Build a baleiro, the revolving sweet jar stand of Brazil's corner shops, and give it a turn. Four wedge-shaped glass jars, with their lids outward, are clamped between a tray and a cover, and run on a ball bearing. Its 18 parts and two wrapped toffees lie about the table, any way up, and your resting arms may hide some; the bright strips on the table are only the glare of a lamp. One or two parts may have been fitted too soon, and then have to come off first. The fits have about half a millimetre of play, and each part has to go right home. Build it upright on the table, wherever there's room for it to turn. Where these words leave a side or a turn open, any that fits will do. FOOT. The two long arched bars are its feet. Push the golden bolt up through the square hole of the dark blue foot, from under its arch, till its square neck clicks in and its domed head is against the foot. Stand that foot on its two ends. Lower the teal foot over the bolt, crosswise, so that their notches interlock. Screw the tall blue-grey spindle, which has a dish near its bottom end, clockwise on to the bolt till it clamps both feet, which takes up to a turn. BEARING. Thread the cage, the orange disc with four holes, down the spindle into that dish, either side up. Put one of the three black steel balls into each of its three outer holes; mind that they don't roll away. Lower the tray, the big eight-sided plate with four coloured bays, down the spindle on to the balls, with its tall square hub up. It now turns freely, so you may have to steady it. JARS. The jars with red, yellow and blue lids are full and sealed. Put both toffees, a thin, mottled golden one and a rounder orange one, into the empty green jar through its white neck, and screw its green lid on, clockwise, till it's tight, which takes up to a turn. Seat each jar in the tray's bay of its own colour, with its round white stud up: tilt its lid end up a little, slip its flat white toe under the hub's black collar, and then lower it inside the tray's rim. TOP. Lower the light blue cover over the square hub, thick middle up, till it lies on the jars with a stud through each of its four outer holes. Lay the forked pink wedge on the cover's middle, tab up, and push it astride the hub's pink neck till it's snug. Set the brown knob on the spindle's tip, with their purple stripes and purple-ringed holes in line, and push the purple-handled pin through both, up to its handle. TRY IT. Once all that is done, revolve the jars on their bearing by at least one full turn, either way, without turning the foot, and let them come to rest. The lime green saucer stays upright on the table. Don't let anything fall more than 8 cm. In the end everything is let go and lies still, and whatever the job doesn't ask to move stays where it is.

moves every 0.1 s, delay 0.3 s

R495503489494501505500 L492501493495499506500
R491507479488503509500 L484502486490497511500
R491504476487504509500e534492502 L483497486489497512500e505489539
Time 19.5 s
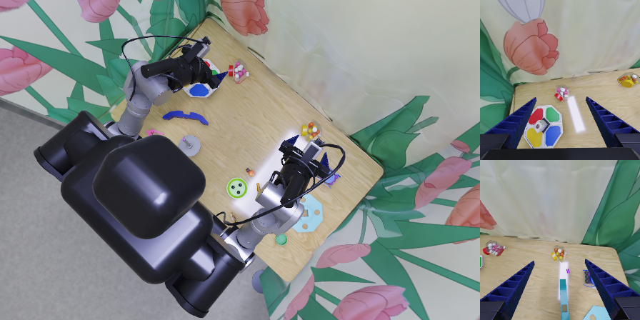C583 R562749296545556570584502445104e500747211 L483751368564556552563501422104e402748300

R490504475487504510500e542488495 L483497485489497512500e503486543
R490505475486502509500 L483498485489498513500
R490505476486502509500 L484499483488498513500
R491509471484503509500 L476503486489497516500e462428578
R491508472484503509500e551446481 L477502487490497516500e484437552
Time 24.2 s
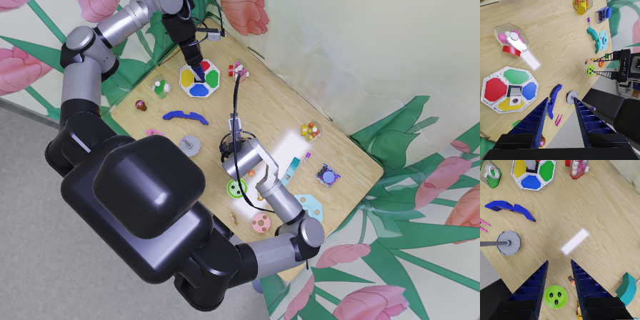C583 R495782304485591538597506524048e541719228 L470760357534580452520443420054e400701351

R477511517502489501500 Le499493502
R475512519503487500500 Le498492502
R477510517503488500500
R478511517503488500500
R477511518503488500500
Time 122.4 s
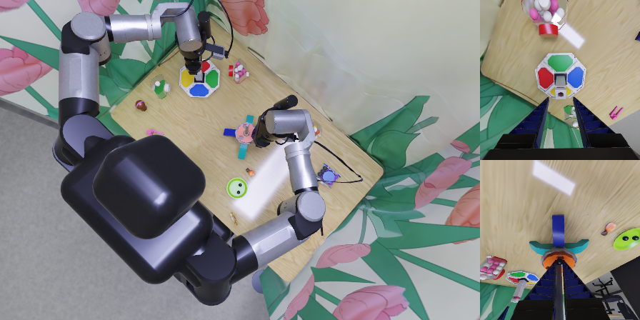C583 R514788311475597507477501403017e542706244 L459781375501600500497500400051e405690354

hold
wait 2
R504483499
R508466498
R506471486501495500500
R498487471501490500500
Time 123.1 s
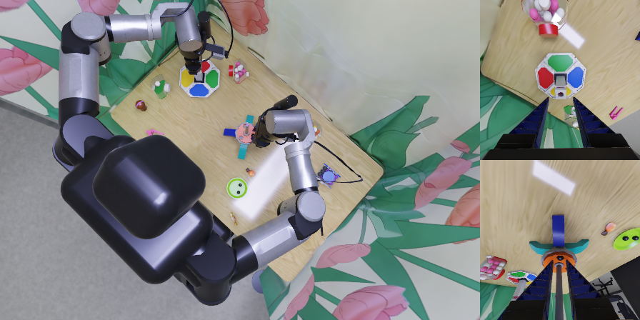C583 R514786310474596506477500403028e543705242 L459781375501600500497500400051e405690354

R496498475500492500500
R494504477500492500500
R493509471500490500500
R493512466499490499500
R491511467500490499500e503510479
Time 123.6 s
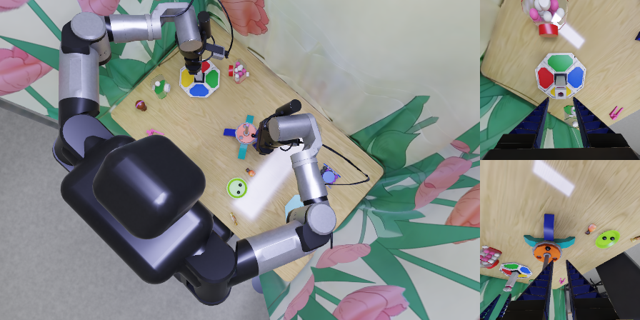C583 R514779301473596504488501401028e547702235 L459781375501600500497500400051e405690354

R491511466500489500500e502511478
R491510467500489501500
R492511468500489500500
R491511468500490500500
R492510470499491500500
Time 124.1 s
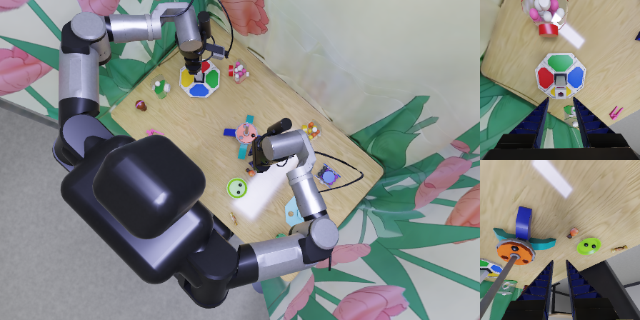C583 R510785284473596499508501400028e549705225 L459781375501600500497500400051e405690354

R495506480500494500500
R496507485500495500500
R497509487500496499500
R496509488500496499500
R497507490500497500500
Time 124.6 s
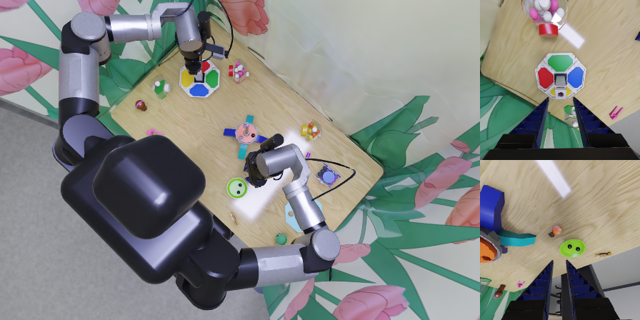C583 R507790272474596495521501402028e550706218 L459781375501600500497500400051e405690354

R498506492
R499505493500498500500
R498504494
R499503495
R499503495500498500500
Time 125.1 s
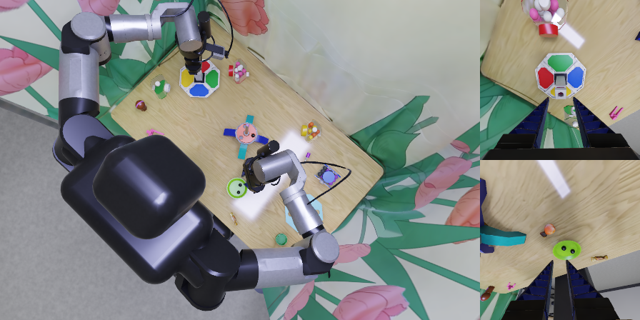C583 R505794267474596494526501403028e550708216 L459781375501600500497500400051e405690354

R499503495
R499503496
R500501498
hold
hold
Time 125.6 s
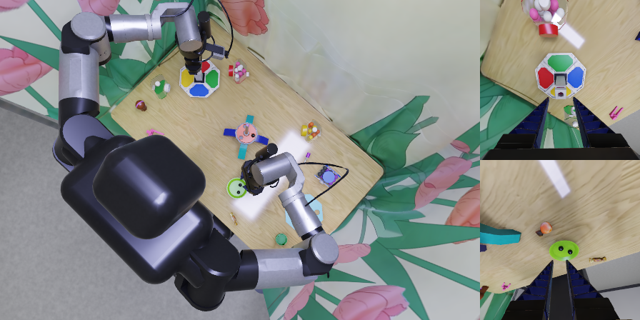C583 R504795265474596493528501404028e549709215 L459781375501600500497500400051e405690354

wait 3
R498510498
R496518497
R495516497499499500500
R497513499
R497512499
R497511498
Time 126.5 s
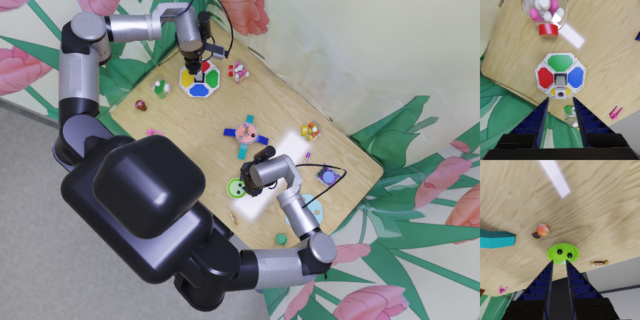C583 R503800264475596493529501404028e548711215 L459781375501600500497500400051e405690354

R497507499
R498506500
R498506500
R498507499
R498506499
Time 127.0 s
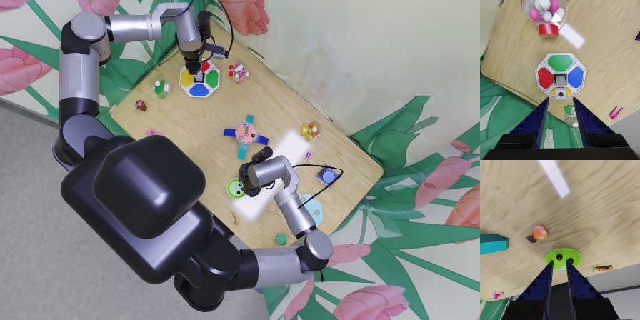C583 R502804264475597493529500404028e547713215 L459781375501600500497500400051e405690354

R498506499
R499505500
R499503500
hold
hold
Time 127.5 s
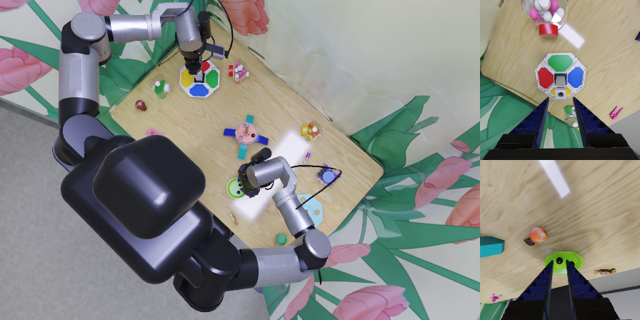C583 R502807264475596493529500404028e546714216 L459781375501600500497500400051e405690354

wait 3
R500500500500500500494
R500500500500500500494
R500500500500500500488
R500500500500500500488
R500500500500500500489
R500500500500500500492
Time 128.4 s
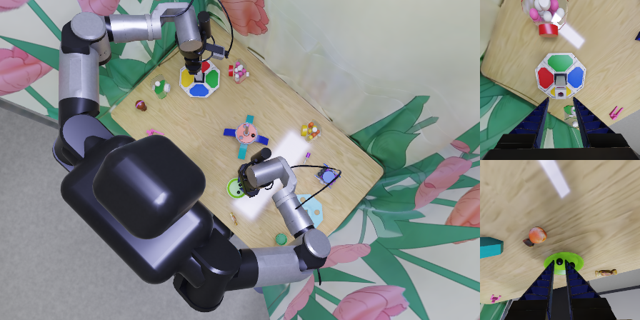C583 R502807264475596493529500404019e546715216 L459781375501600500497500400051e405690354

R500500500500500500492
R500500500500500500495
R500500500500500500504
R500485500
R500469500
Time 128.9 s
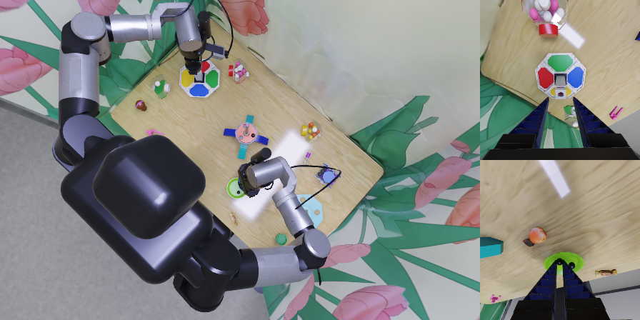C583 R502807264475596493529500404013e546714216 L459781375501600500497500400051e405690354

R501466510501507499500
R501472516501514499500
R500481519501517500500
R501488520501518500500
R501491521500519500500
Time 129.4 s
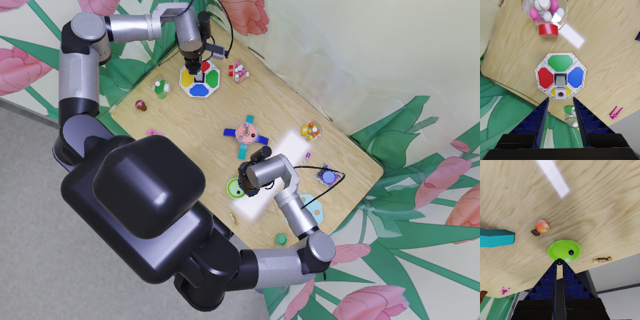C583 R501795267474597496515500401013e548711215 L459781375501600500497500400051e405690354

R501491521500519500500e497506499
R500491521501519500500e496507499
R500492520501519500500
R499491520501518500500
R499491521501518500500
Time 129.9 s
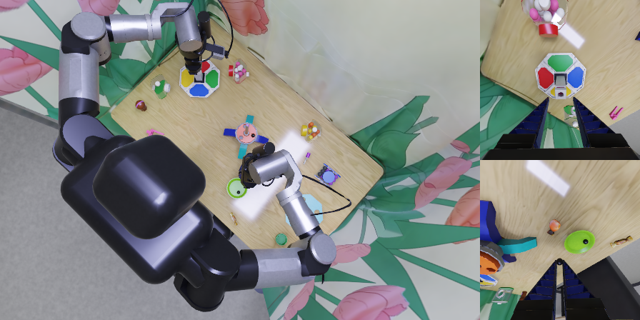C583 R502791277475597505480500402013e548711216 L459781375501600500497500400051e405690354

R500491521501519501500
R500490521501519501500
R500490521501519500500
R499491520500518500500
R500491520500518500500e493510508
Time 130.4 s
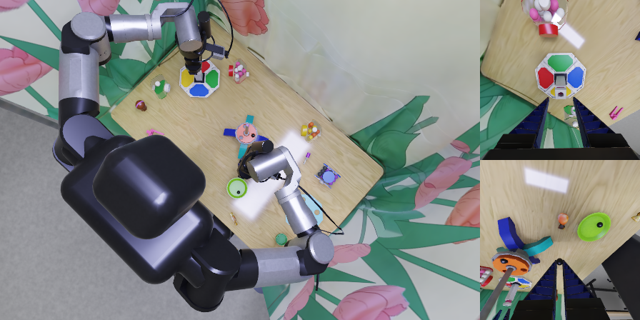C583 R502788287477597513450500414013e547713217 L459781375501600500497500400051e405690354

R501490521501519500500e492511508
R500491520501519500500
R499491520501518500500
R499490520500518500500
R500490521500519500500
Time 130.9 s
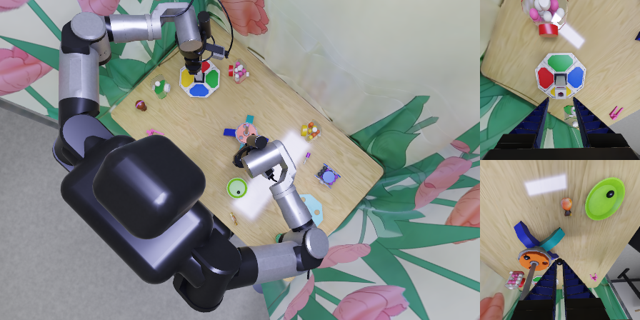C583 R502784297484597520423500436013e544717221 L459781375501600500497500400051e405690354

R501490521501519500500
R502491520501519499500
R501501513500512499500
R500510507500504500500e491511502
R501514502e492511497
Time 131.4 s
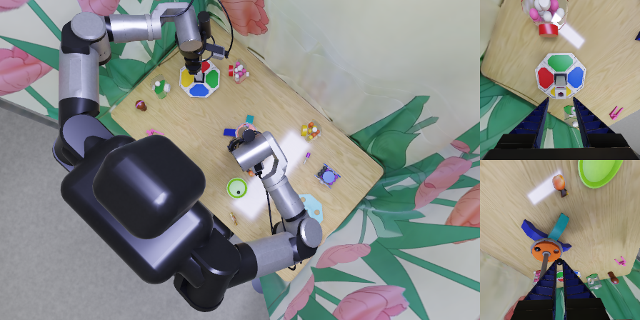C583 R502780307492597525406501467013e540720227 L459781375501600500497500400051e405690354

R500511501500502501500
R501508501
R500507500
R500507500
R500506500
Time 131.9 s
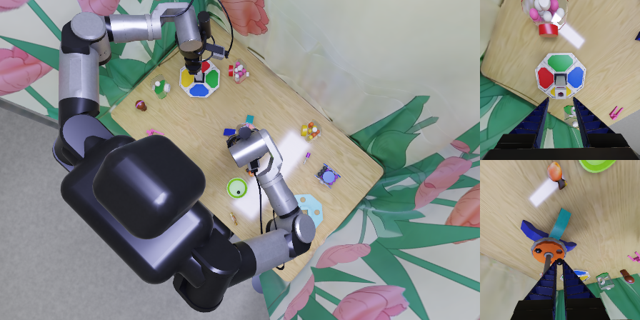C583 R502785309493596526404501471013e537723229 L459781375501600500497500400051e405690354

R500506500
R500506500
R500504499
hold
hold
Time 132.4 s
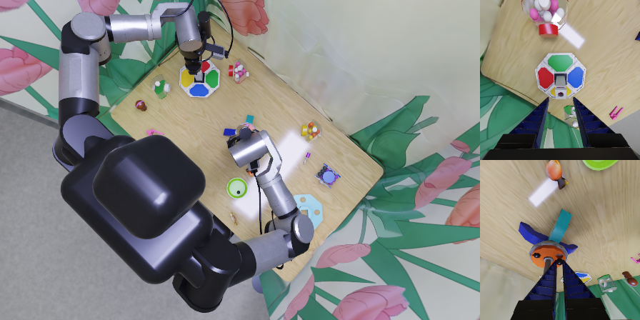C583 R503788309493596526404501471013e537724228 L459781375501600500497500400051e405690354

hold
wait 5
R500500500500500500514 L500500500500500500475
R500500500500500500509 L500500500500500500475
R500500500500500500505 L500500500500500500485
hold
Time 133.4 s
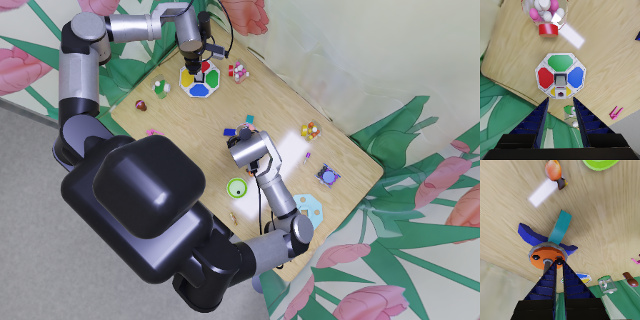C583 R502788309493596525404500471020e536724228 L459781375501600500497500400036e405690354

hold
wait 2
R501488497 L498499485500496501500
R502476494 L496497470499492501500
R503469495 L493497463498493502500
R502479498 L494498476499496501500
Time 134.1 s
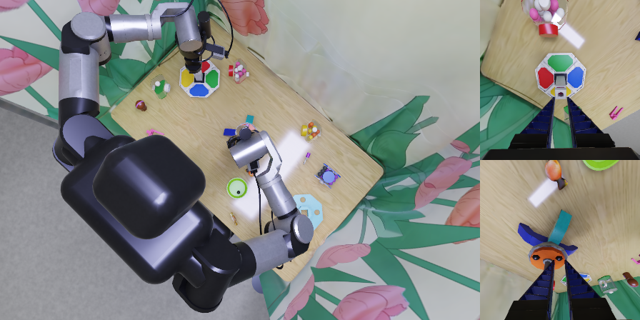C583 R502786307493597525404500471022e537723227 L459781371500600500503500400028e404689354

R505487497502496499500 L495498476499496501500
R508489494503492498500 L494497470499493501500
R510488494504491498500 L494497463499493501500
R506492496502494499500 L495498476499495501500
R507495497502494499500 L495498475499496501500
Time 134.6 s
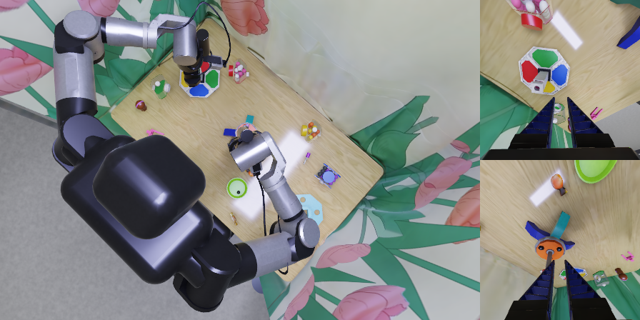C583 R505777305493596527406503465022e541720225 L457779357499600498514498401028e401688354

R509496496503490498500 L494497469499493502500
R512497495504490498500e504498483 L493497462499493502500e497507499
R507498497503494499500e501501488 L495498476499495501500e497507499
R506498496503494499500 L498498475498495500500
R508496496504490499500 L499497469499492501500
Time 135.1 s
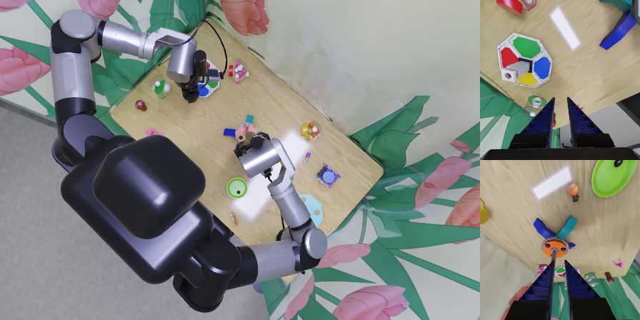C583 R509775303491595530413508451022e544717219 L455778342497600497527498404028e399688354

R511496495503489498500 L498496462499492501500
R508497497502494499500 L499497476499495501500
R509498497503494499500 L502499477499494501500
R511498495504490498500 L507499470499489501500
R512497494504489498500 L508499465498489501500
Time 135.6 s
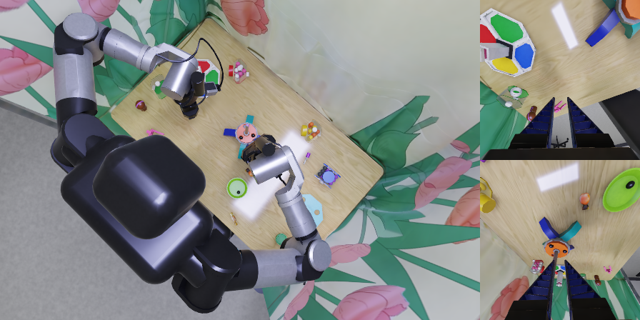C583 R513774300488593534423513438022e546714212 L454777327496600494540496409028e402691353

R512497494504489498500 L510499467498489502500
R514497494504489498500 L511499466498488502500
R513497495503490498500 L511499469499489501500e519518495
R513497495503490498500 L510500469499489502500e519518493
R513496494504488498500e500497488 L512500467498488502500
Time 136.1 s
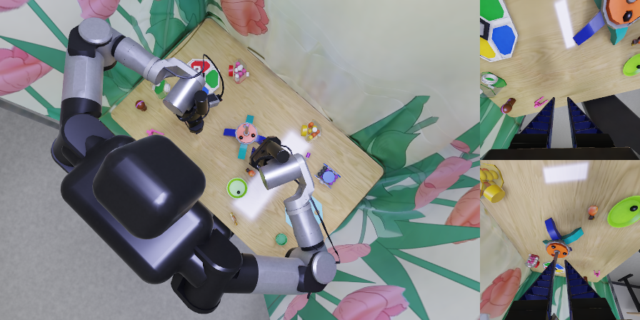C583 R518772297484591538439521424022e548711206 L459776310495599490560495420028e410697352

R513497495504490498500e499499489 L511500470498489501500
R512497495504490498500 L511500471499488501500
R513497494504489498500 L511500468499487502500
R514497495504490498500 L510500470498490501500
R513497495504490498500 L511500471498489501500
